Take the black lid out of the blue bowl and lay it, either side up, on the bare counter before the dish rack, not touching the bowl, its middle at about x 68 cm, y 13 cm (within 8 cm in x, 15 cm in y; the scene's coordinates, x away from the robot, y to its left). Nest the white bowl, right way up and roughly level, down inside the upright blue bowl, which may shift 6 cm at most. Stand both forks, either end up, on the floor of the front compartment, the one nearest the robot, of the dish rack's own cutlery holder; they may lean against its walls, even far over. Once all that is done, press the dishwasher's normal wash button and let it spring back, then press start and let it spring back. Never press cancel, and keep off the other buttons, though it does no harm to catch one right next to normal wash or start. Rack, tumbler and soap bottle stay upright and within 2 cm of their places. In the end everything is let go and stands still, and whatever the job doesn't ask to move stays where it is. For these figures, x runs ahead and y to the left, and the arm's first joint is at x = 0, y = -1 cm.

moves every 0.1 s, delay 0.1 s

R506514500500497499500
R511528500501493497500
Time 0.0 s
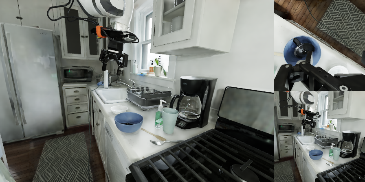C513 R469513389481598501412483544088e414420294

R515537501501491496500
R519545500501489495500
R522548499501488495500
R522545499501488495500
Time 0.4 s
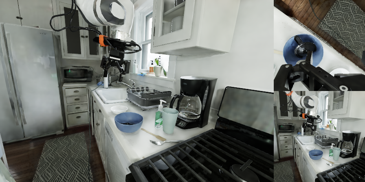C513 R472523390483599500409484537088e416420297

R523545499501488495485
R523545499501488494485
R522542499501488494488
R522543499501488494486
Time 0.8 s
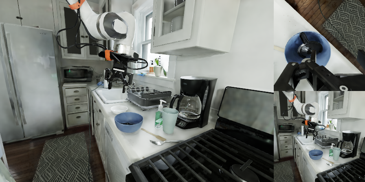C513 R477536390487599500405488527074e420420304

R522544499501488494488
R522542499501488495488
R523544499501488495482
R523544499501488494489
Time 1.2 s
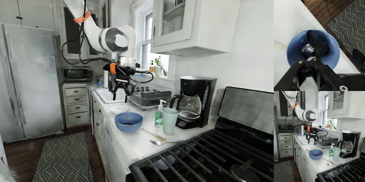C513 R482549391491600499402492517060e424422311

R522541499501488494490
R517530498500491496500
R516525498500492496488
R516520499501493496488
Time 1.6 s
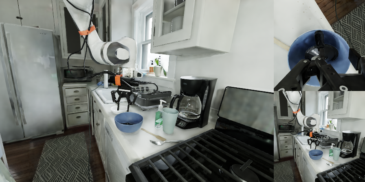C513 R486560391495600499400495508048e428424318

R516518499501493496490
R515516499501493496500
R513514498501494497500
R512512499501495497500
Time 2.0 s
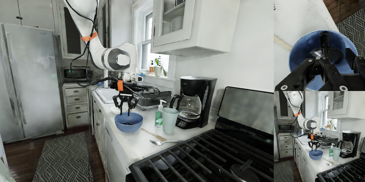C513 R488566391497600499400497503036e430426322

R511510499500496497500
R510507499500496498500
R510507499500497498500
R511507500501497498500
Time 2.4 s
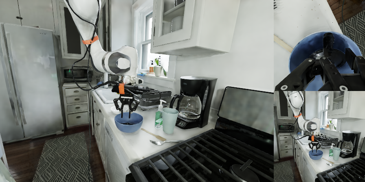C513 R489569391498600499400498500036e432427324

R511506500501497498500
R510504500501497498500
R508502501
R507500501
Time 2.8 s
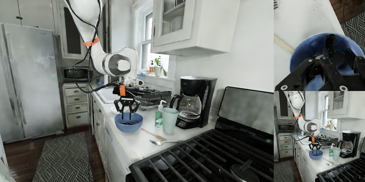C513 R490571390499600499400499498036e432428325

R507499501
R507499501
R506499501
R504500500
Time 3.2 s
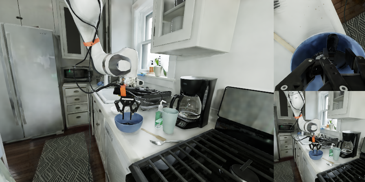C513 R491571390499600500400499498036e433428325

R502500501
hold
hold
hold
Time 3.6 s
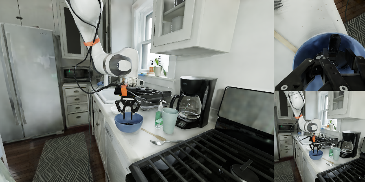C513 R492570390500600500400500497036e433428325

hold
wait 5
R500506499
R500512499
R500516498500501500500
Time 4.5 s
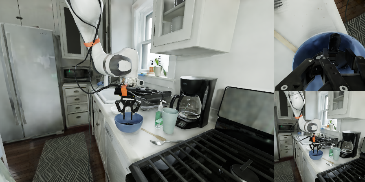C513 R492571391500600500400500496036e433428326

R499518498
R499516499
R498511499
R498509500
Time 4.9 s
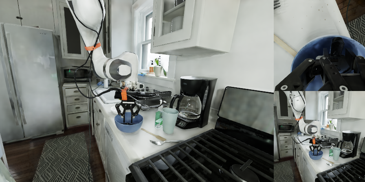C513 R492576390501600499400500497036e435430328

R498508500
R498509500
R498510500501502501500
R498508500
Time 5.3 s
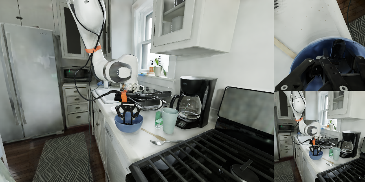C513 R492578390501600499400501496036e436431329

R498505501
R498502501
R498500502501502501463
R498499502501502501463
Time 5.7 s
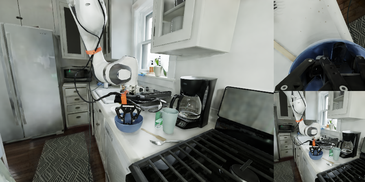C513 R492580389501600499400501497036e436432330

R498499502501502501466
R498500502501501501476
R498500501501500500477
R498500501501500500477
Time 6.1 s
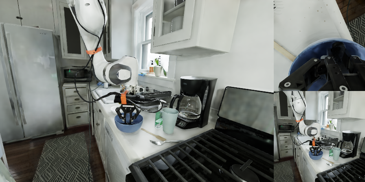C513 R492580390500600499400500499023e436432331

R499500500500499500477
hold
hold
hold
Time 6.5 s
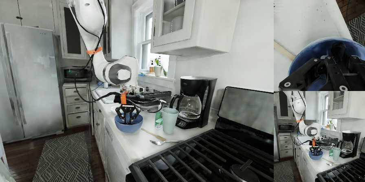C513 R492580390500600500400500499023e436432331

hold
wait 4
R506477499
R512454499
R511434501500501500490
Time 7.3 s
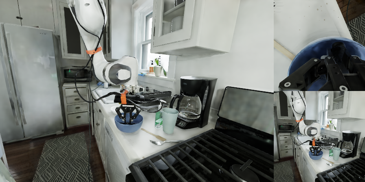C513 R492579390500600500400500498023e436431329

R507421503
R494436513502503499490
R481457522503506499490
R473478528503508499490
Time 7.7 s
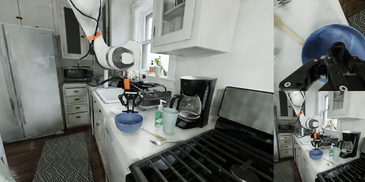C513 R495561394501600504400501499023e431426322

R469492532503508499490
R468497534503509499490
R471497538505509498490
R480498529504508499490
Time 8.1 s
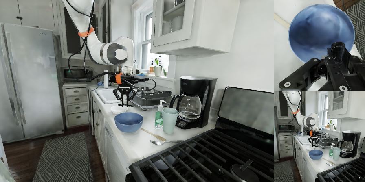C513 R485557404502600507400501505023e428425321

R481499530505508499490
R481500533505509499490
R479500539506510498490
R482500533505508499490
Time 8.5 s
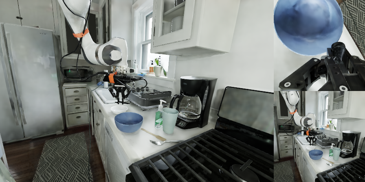C513 R478557413503599512401502511023e426425323

R481500536505508499490
R482500538505509498490
R479499543506510498490
R484500535504508498490
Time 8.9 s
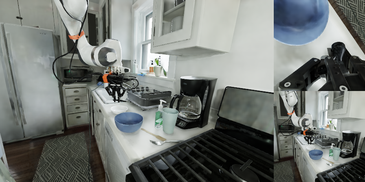C513 R471557422505598517402502518023e425426326

R483500536504507498490
R484500538505508498490
R481499543506509497490
R485500535504507498490
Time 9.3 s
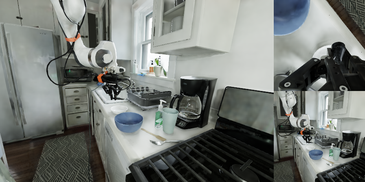C513 R464556432507597521403502525023e424428329

R483500537504507498490
R483500538505508498490
R482500543506509497490
R486500535504507497490
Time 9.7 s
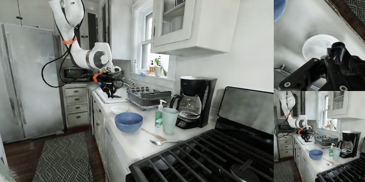C513 R457556442509596526405501531023e422430334

R486501537504507497490
R486500539505508497490
R484500544506509497490
R488500536505508497490
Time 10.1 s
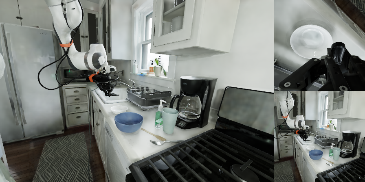C513 R450556452512595529407501536023e420432338

R486504537505508497490
R486506539505508497490
R486507540505508497490
R487518538505507497490
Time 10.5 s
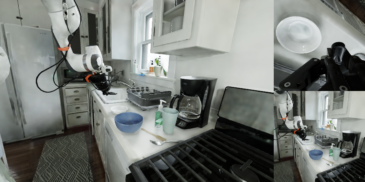C513 R443557461515593533409500542023e416435344

R490529534505507497490
R496530527503505497490
R501538519502504498490
R505541514502503498490
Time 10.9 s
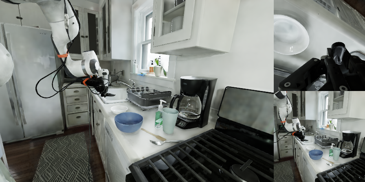C513 R438564468518592535412499547023e412441351

R507544511502502498490
R507535509501502498490
R506532509
R505527509
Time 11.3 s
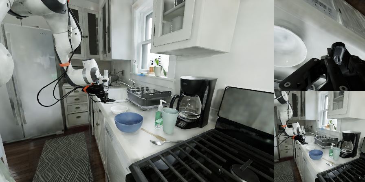C513 R438576469518592535412500547023e412448358

R505524509
R505522508
R504519507
R504516507
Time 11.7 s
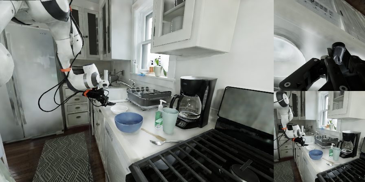C513 R439583470519592535412500547023e411453362

R504513506
R504511506
R504510506
R504510506
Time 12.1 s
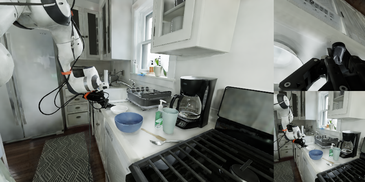C513 R439587470519592535412500547023e411455364

R504509506
R504506506
R504503505
R504501505
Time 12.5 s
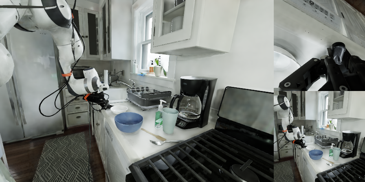C513 R439590470519592535412500547023e411457365

R504500505
R503500504
R502501503
hold
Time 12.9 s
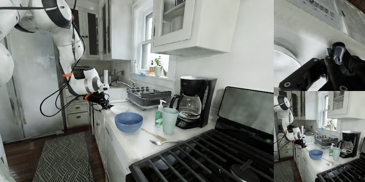C513 R440590471520591536413500549023e411458365

hold
hold
hold
hold
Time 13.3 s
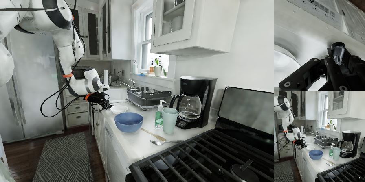C513 R440590472520591536413500549023e411458365

hold
R500499499500500500519
R500499499500500500519
R499499499500500500519
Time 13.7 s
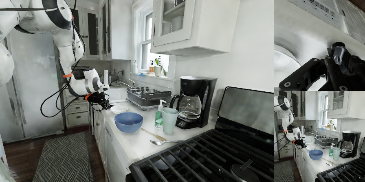C513 R440590472520591536413500549026e411458365

R499499499500500500512
hold
hold
hold
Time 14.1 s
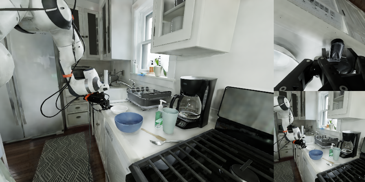C513 R440590472520591536413500549042e411458365

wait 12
R499481496499499500500
R498461493499498499500
R501460489495494495500
R505467483491490492500
R508482479487486489500
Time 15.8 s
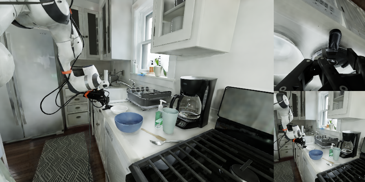C513 R440582472521591537411502546042e410454363

R511494478485483487500
R513500479484482486500
R513502481483482485500
R513501483483482485495
